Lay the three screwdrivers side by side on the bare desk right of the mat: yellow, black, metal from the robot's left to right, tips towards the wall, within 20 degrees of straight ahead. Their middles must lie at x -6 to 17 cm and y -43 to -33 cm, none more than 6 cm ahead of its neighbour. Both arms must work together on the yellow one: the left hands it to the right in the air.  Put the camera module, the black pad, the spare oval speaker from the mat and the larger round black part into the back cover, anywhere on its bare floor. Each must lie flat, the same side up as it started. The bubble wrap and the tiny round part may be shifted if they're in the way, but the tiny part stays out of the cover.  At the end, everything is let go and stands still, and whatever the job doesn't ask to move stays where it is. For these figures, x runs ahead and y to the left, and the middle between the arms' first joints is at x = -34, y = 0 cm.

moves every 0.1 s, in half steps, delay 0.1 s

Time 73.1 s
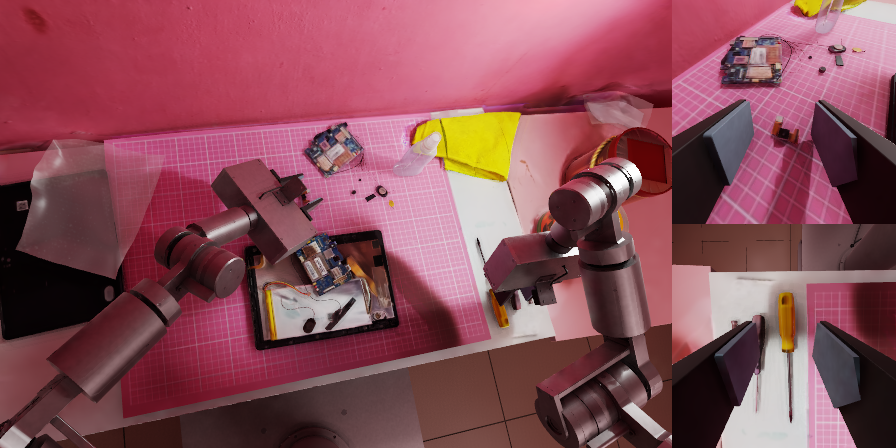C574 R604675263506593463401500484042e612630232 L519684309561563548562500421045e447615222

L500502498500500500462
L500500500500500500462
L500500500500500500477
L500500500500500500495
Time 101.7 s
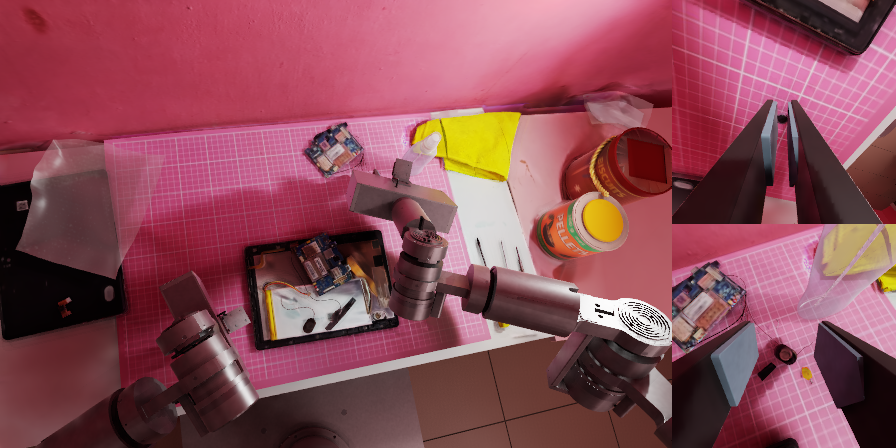C574 R553680314511582557598501480044e603614246 L481683249499600500549500413006e441631206

L494484499
L494482501
L490476498
L494484499
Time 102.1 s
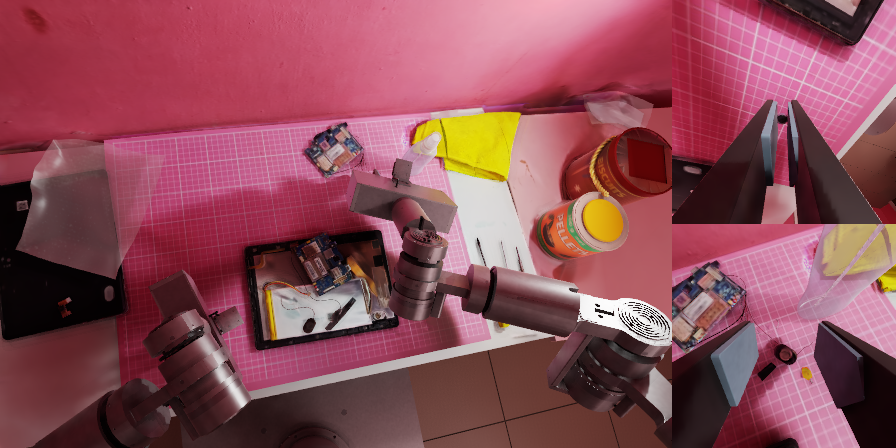C574 R553680314511582557598501480044e603614246 L480679248500600500549500413006e441631206

L498494500
hold
hold
hold
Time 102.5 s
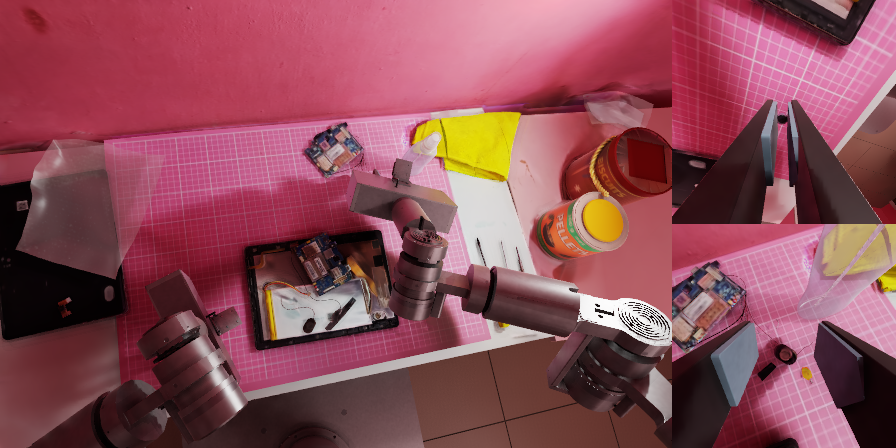C574 R553680314511582557598501480044e603614246 L480678248500600500548500413006e440630206

L476508510498496502500e485498504
L412526532493490503500e444492509
L336536558493482505500e395482511
L281526573497474504500e367468510
L267502575504470501500e364458504
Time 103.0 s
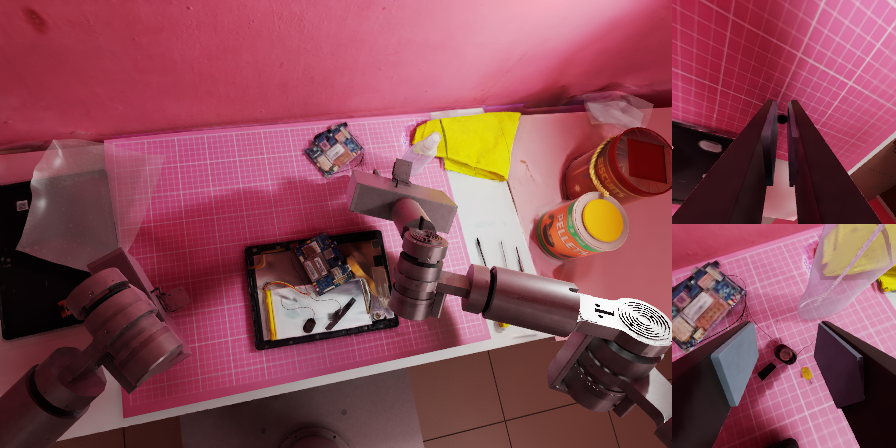C574 R553680314511582557598501480044e603614246 L456683257499600495557497418006e427628208

L293482563508472499500e385456497
L364480538506480499500e428468496
L445490513504492501500e472486497
L489496502
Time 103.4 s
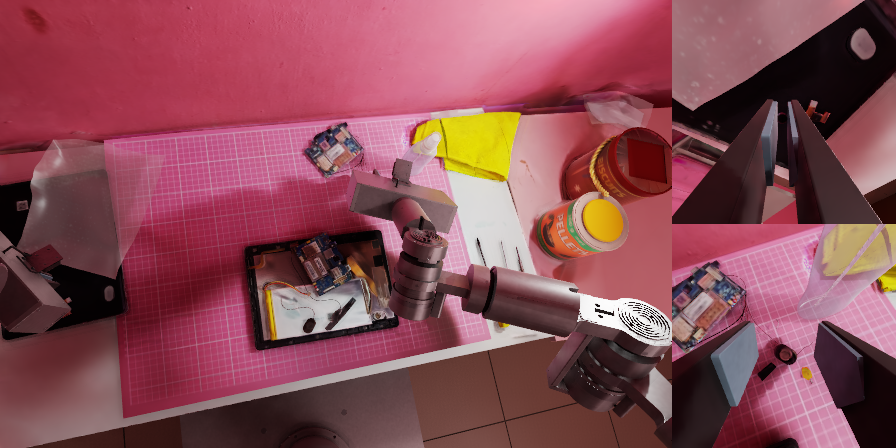C574 R553680314511582557598501480044e603614246 L420681267499600499570500428006e406621208

hold
hold
hold
L502512500
L504524501
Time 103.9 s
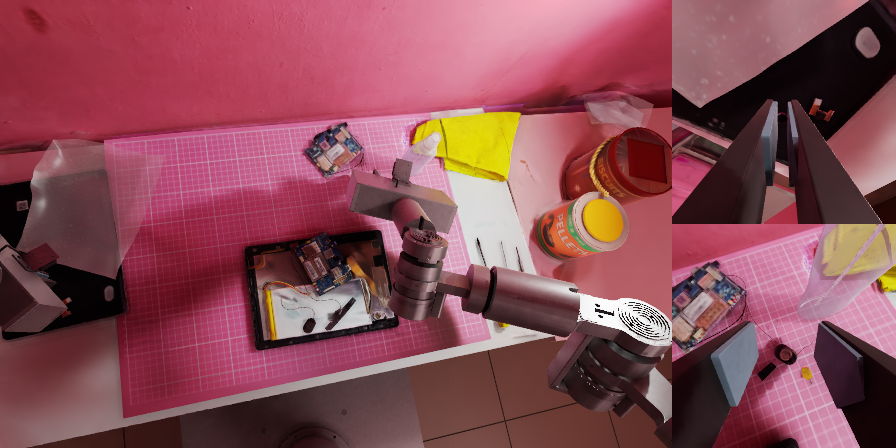C574 R553680314511582557598501480044e603614246 L420681268499600500570500428006e406621208

L502520498
L502516500
L500516500
L500512500
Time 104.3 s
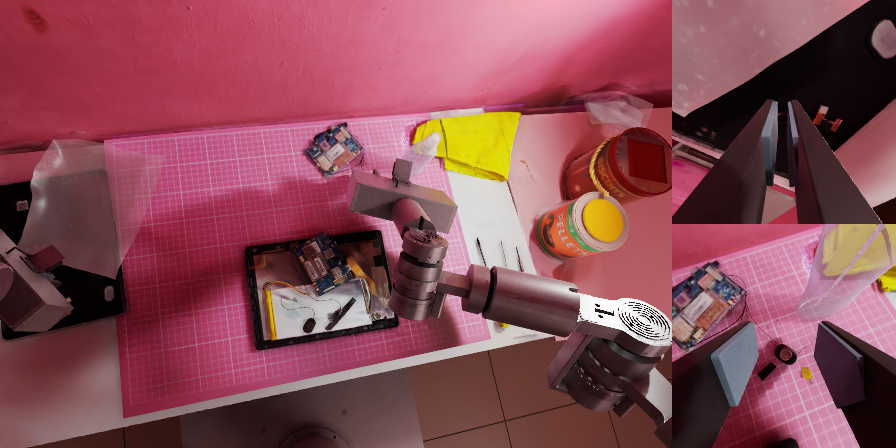C574 R553680314511582557598501480044e603614246 L420685268499600500570500428006e406621207

L500508500
L500504500500500500508
L500502498498500500508
hold
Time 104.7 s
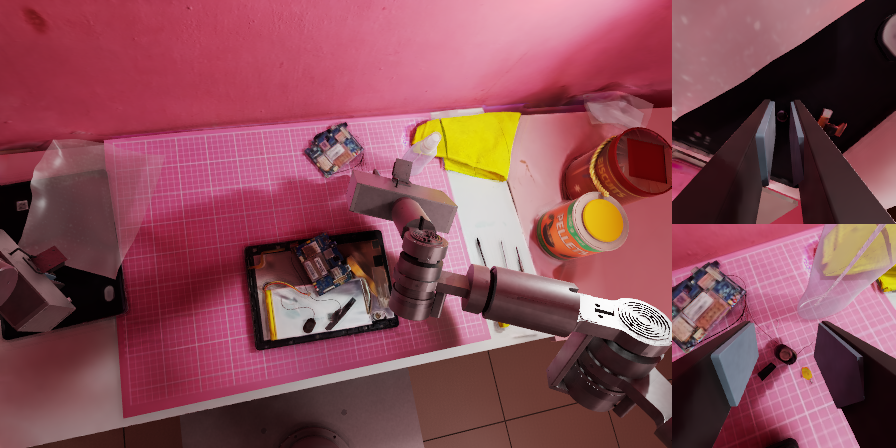C574 R553680314511582557598501480044e603614246 L420687267499600499570500429014e407622207

hold
hold
hold
L498494500
L496490499
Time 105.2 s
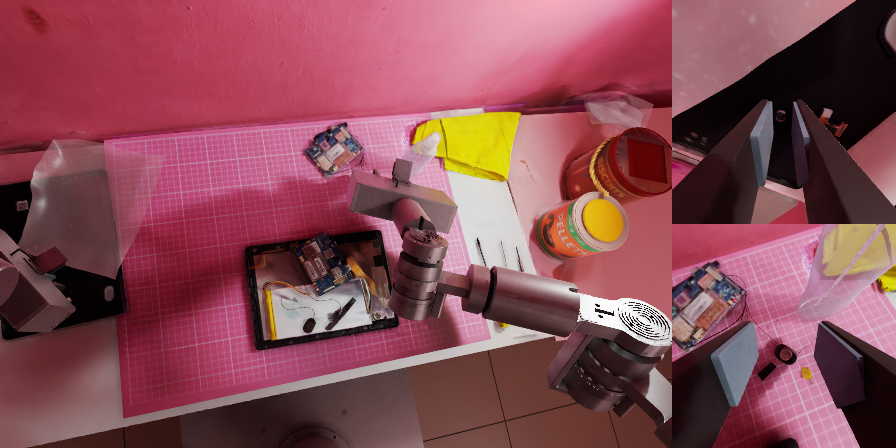C574 R553680314511582557598501480044e603614246 L420687267500600499570500428014e407622207

L498490502
L498488502
L498480500500498500526
L498474500500498500526
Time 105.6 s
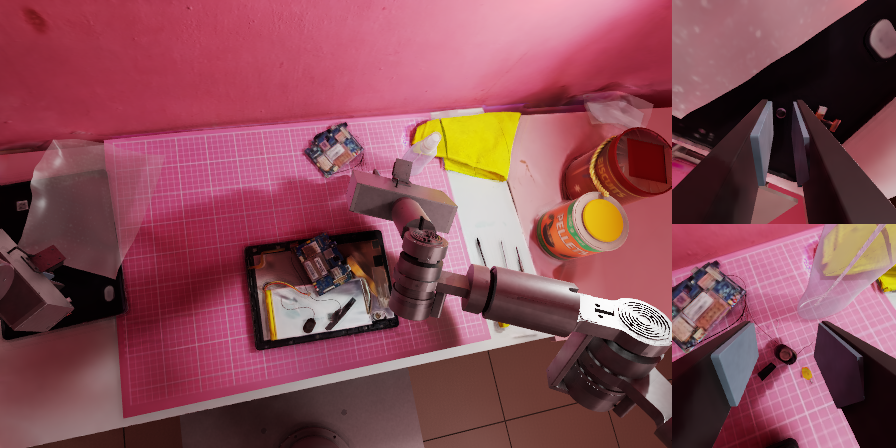C574 R553680314511582557598501480044e603614246 L420684268500600499570499428028e406621208

L500484500502500500511
L500484502
L500476500
L500484500
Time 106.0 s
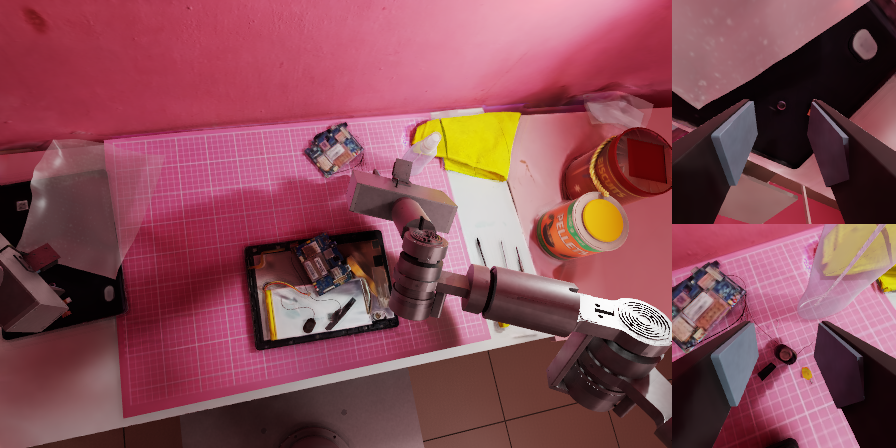C574 R553680314511582557598501480044e603614246 L421679268500600500570500428040e406620208

L500484500
L498476500
L500482502
L500494502
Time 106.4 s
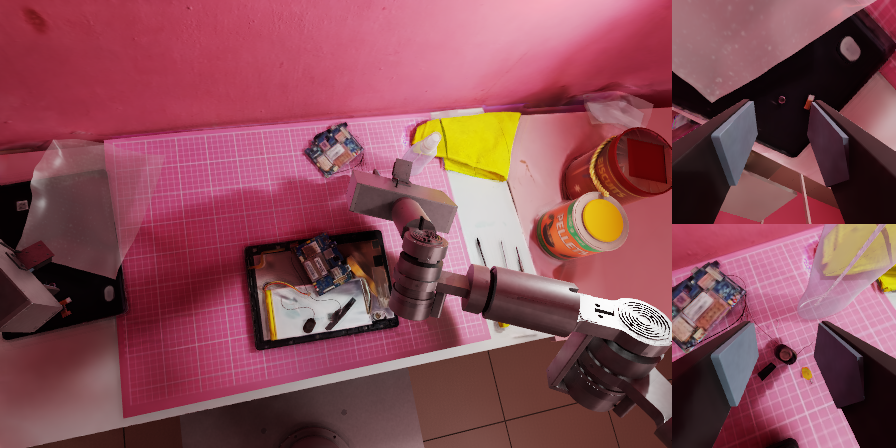C574 R553680314511582557598501480044e603614246 L420676268500600500570500428040e405619209

hold
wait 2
R498512500
R496524499
R498522500
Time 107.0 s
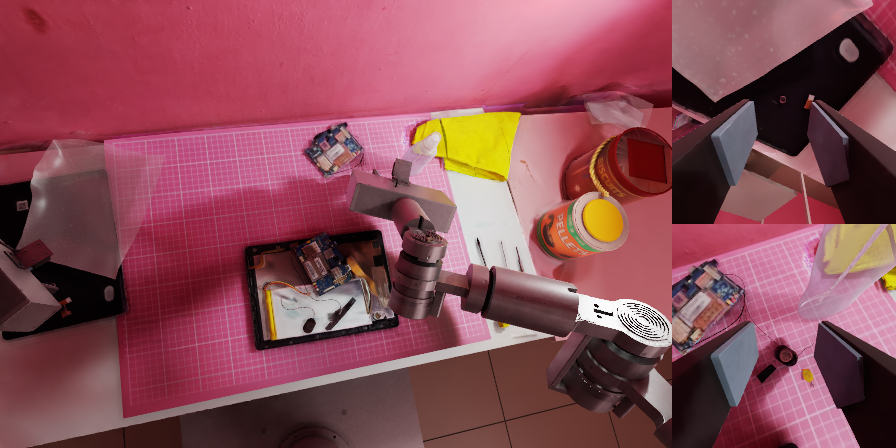C574 R553682314511582557598501480044e602614245 L420675268500600500570500428040e405619209

R500518500
R500516500
R500512500
R500506498
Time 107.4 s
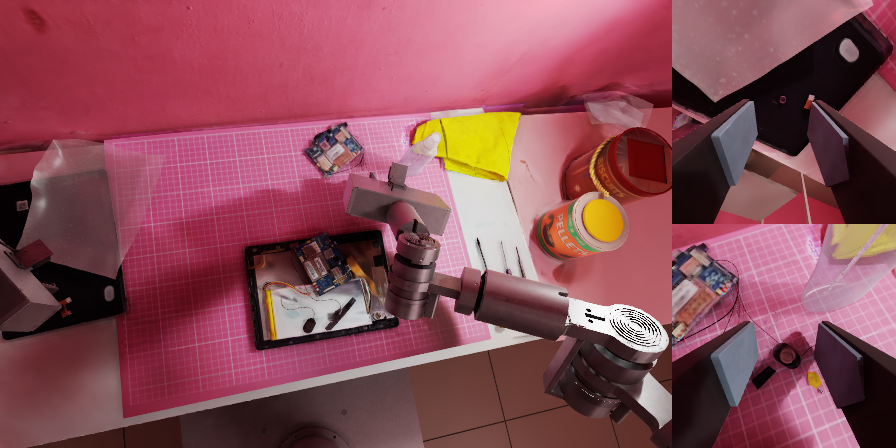C574 R553685314511582556598501480044e601615244 L420675268500600500570500428040e405619209

R500504498
Re501492508
R500502500498500500472e501490508
R502500502500500500472
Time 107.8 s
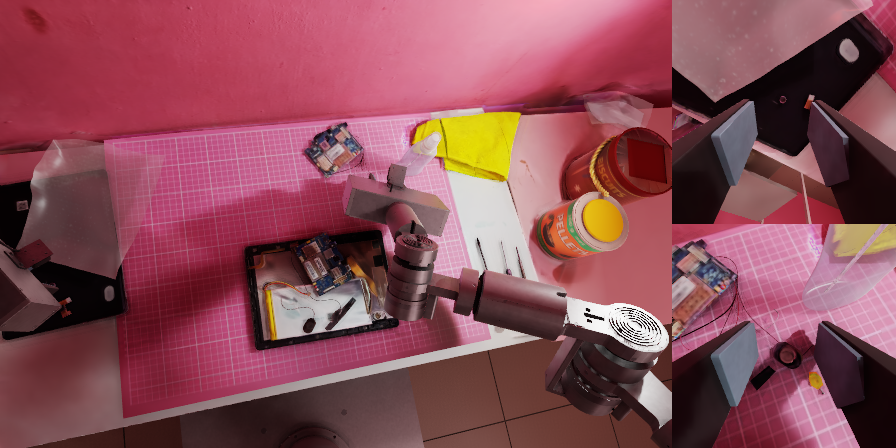C574 R553685314511581557598500480038e601614245 L420675268500600500570500428040e405619209

R500500500500500500485
R500500500500500500495
R498504500
hold
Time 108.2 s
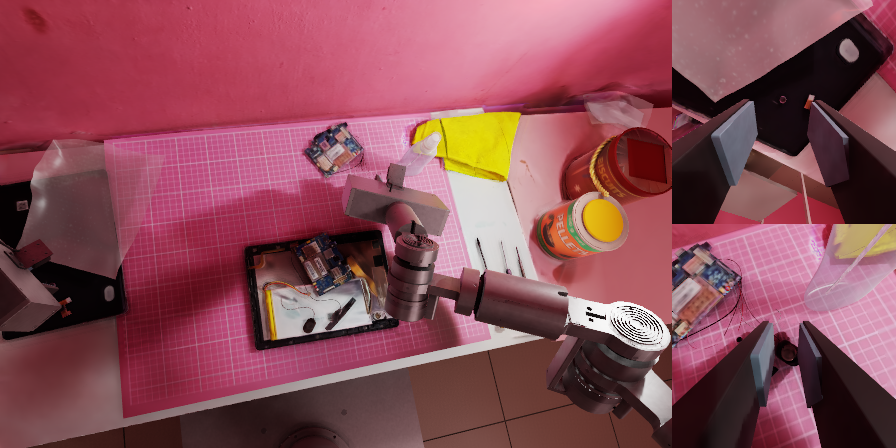C574 R553685314511582557598501481017e601614245 L420675268500600500570500428040e405619209

hold
hold
R500502498500500500524
R500502498500500500524
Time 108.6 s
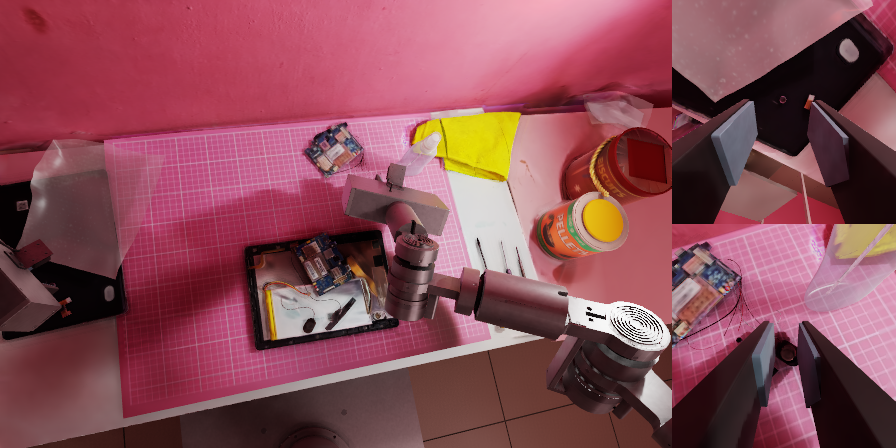C574 R552685314510582557598501481029e601614245 L420675268500600500570500428040e405619209

R500500500500500500512
hold
hold
hold
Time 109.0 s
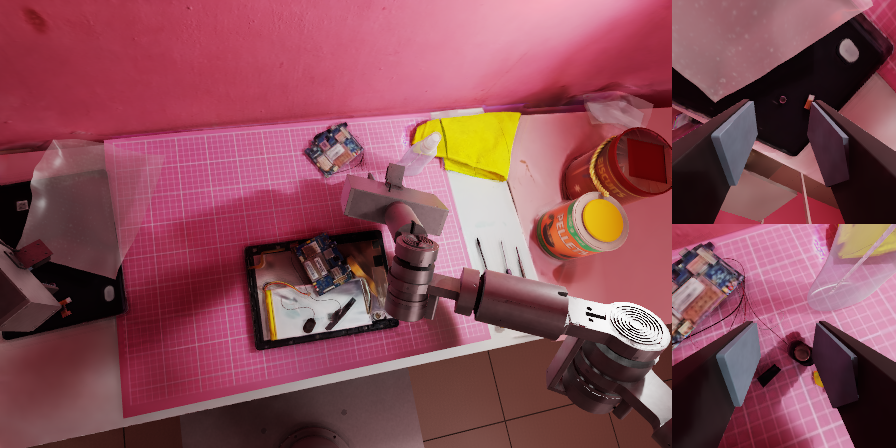C574 R552685314510582557598501481040e601614245 L420675268500600500570500428040e405619209

R504502499
R506504499
R504504501
hold
hold
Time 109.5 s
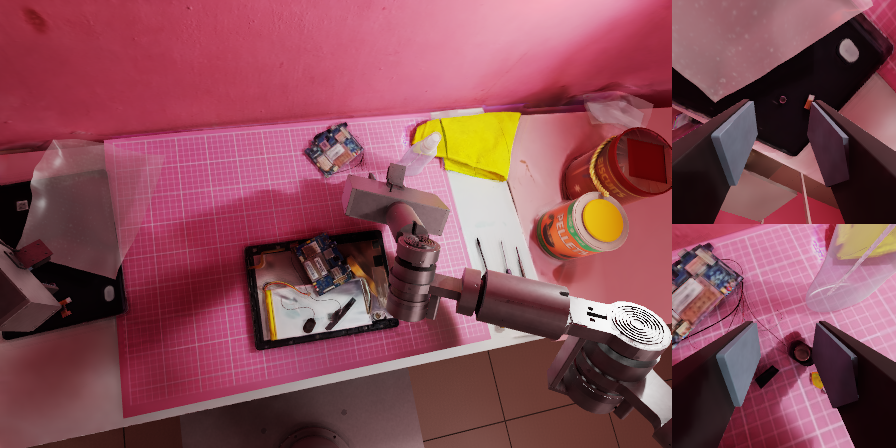C574 R552685314510581557598501481040e601614245 L420675268500600500570500428040e405619209

R500504500
R500504500498500500475
R500502500498502500475
R501508492496502501488
hold
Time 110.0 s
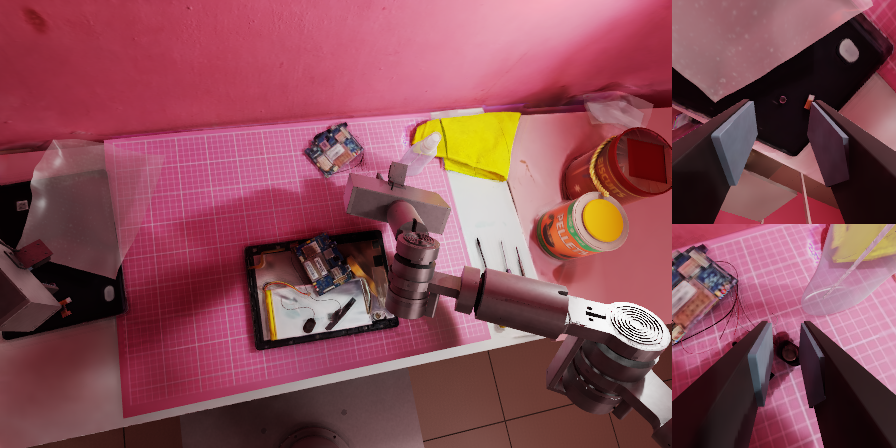C574 R553685314511581557598500481019e601614245 L420675268500600500570500428040e405619209

hold
hold
hold
R500496500
R500494502
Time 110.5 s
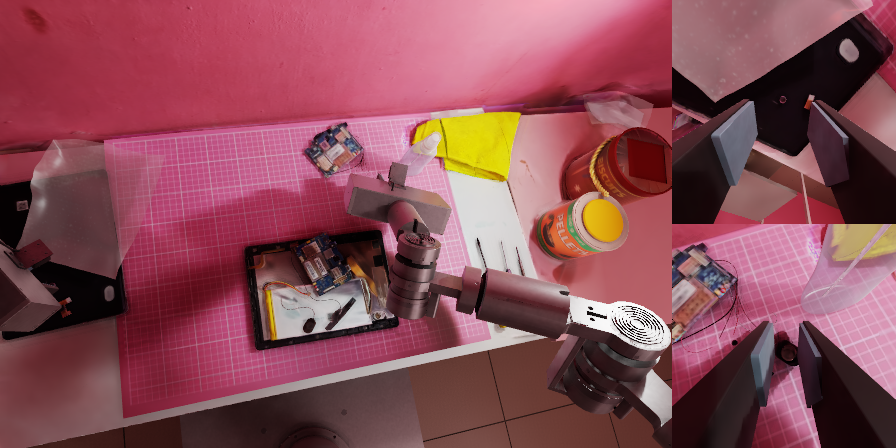C574 R553685314511582557598501481017e601614245 L420675268500600500570500428040e405619209

R500492502
R502492502
R496484499
R490476498
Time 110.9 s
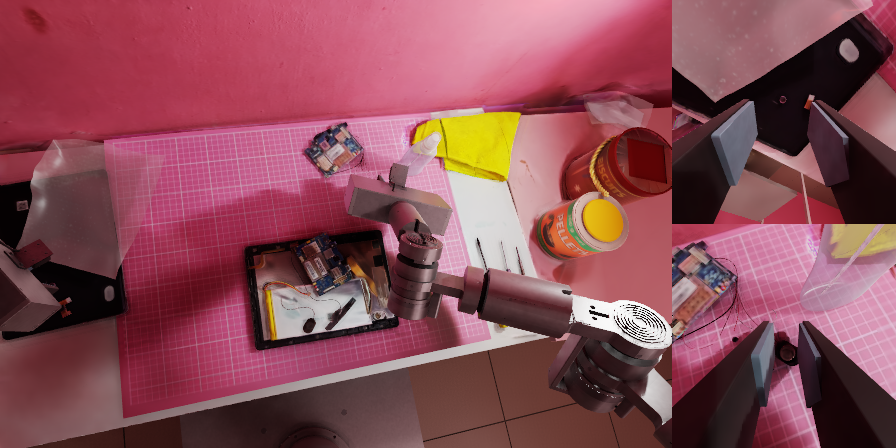C574 R554684313511582556598500480017e602613246 L420675268500600500570500428040e405619209

R490482500e496484512
R490482498e498484512
R490474498
R492480501
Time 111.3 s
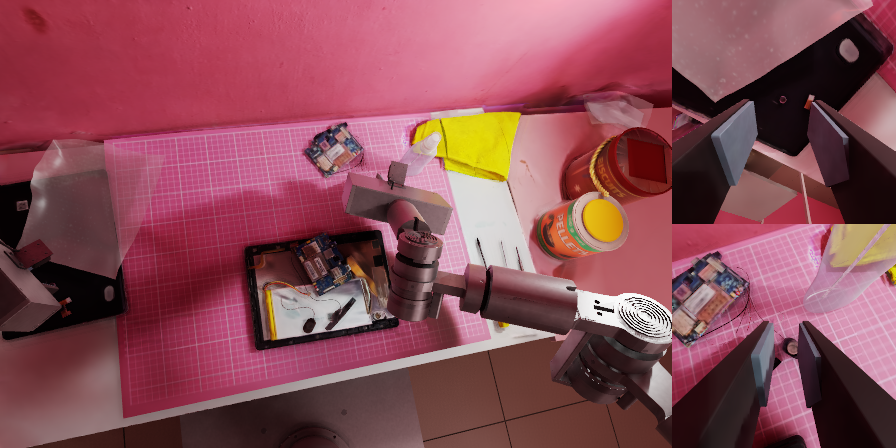C574 R552680313511582556598500480017e601611247 L420675268500600500570500428040e405619209

R492482501
R488476498
R490480498
R496492499
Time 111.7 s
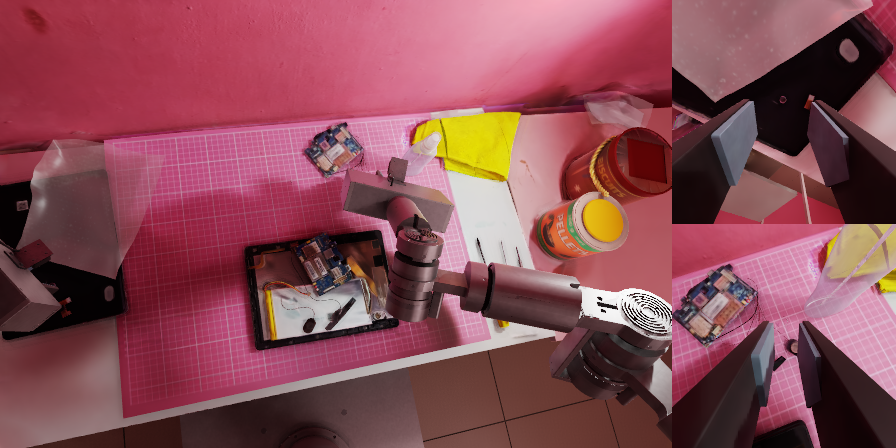C574 R550676313511582556598500480017e601610248 L420675268500600500570500428040e405619209

hold
hold
hold
R500498500500500500523
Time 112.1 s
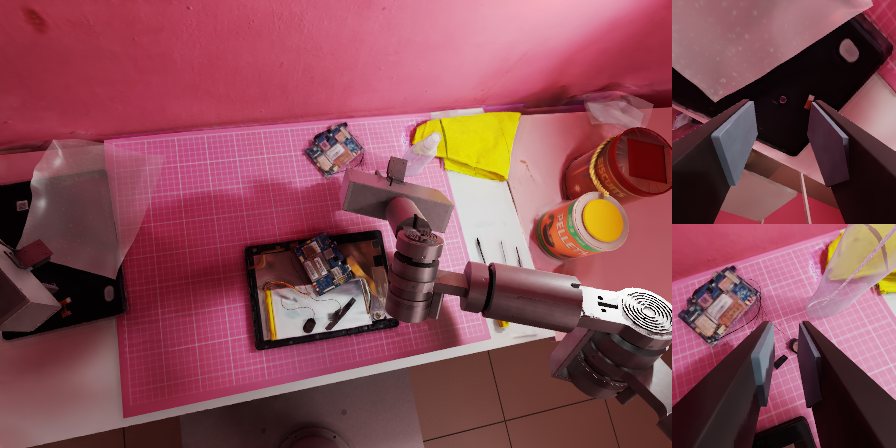C574 R550676312511582556598501480017e601610248 L420675268500600500570500428040e405619209

R502498500500500500523
R502498500500500500510
hold
hold
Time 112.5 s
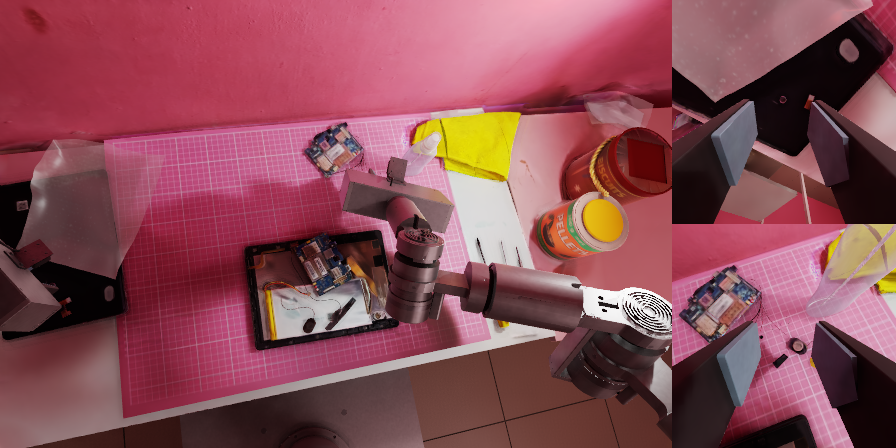C574 R550675312511582556598501481040e601610248 L420675268500600500570500428040e405619209

hold
R506510503e505506497
R519530505e510518489
R523534506e510520487
R514520502e503510494
R502504498
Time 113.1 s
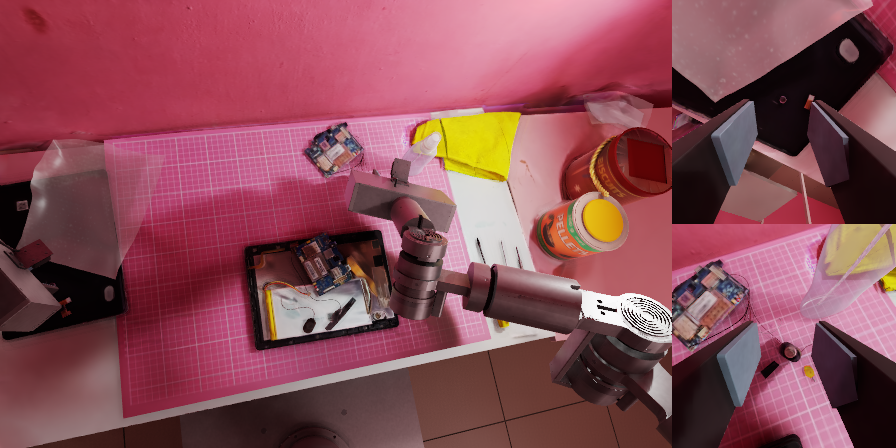C574 R553679313510582556598501481040e603612247 L420675268500600500570500428040e405619209

hold
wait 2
R502512500
R504524503
R504522501
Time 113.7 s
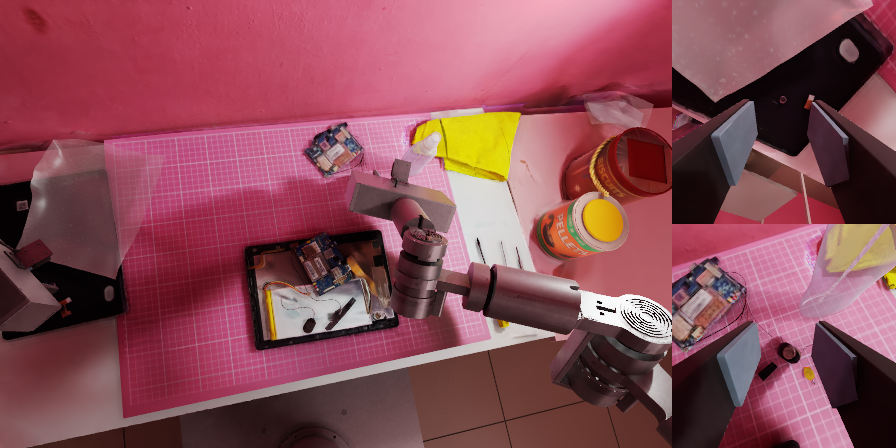C574 R554682314511582556598501480040e603613247 L420675268500600500570500428040e405619209

R502516498
R500516500
R500512500
R500506500
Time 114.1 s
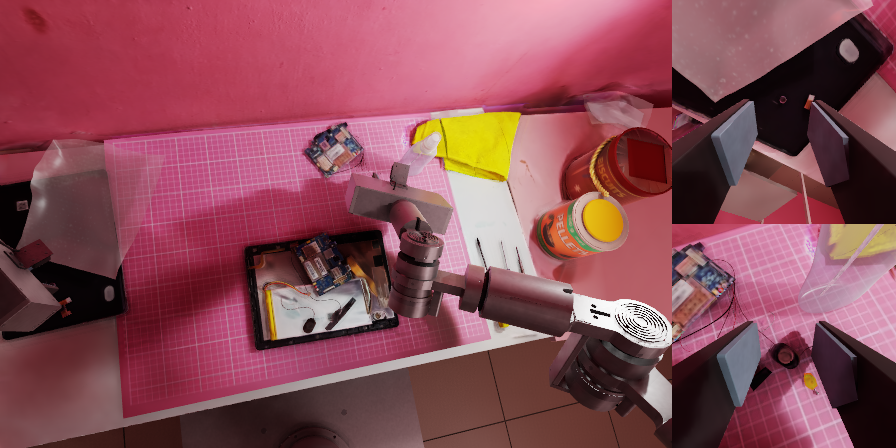C574 R554685314511582556598501480040e602614246 L420675268500600500570500428040e405619209

R500504500
hold
R498502498500502500476
R498500500500502500476
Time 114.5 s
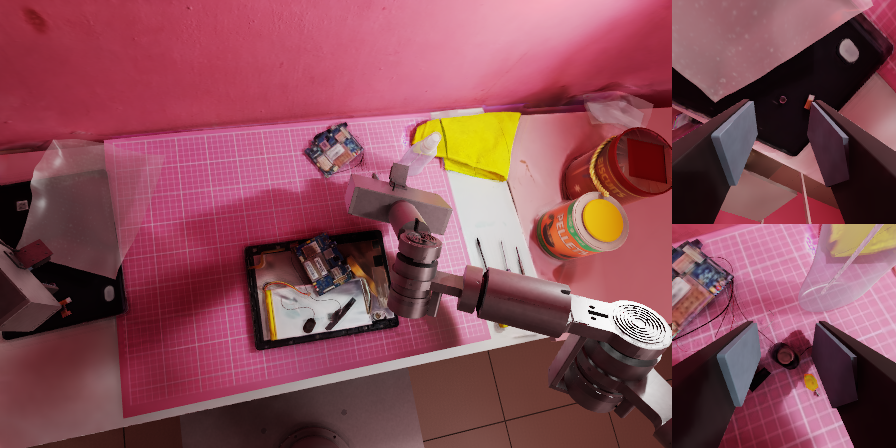C574 R554685314511582556598500480028e602614245 L420675268500600500570500428040e405619209

R499502496500500500488
R502496498500500500494
R500500498500500500494
R500500500500500500495
